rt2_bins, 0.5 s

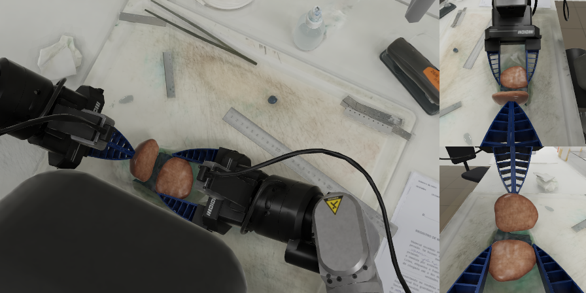R 227 49 25, -8 90 -43, 100 9 0, 60. L 223 121 86, 7 -74 -67, -99 -11 1, 0. Camera 118 -81 1069, 17 8 -98, 43 -90 0

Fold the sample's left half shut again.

0 128 128 129 128 128 128 36 129 118 131 128 128 128 255
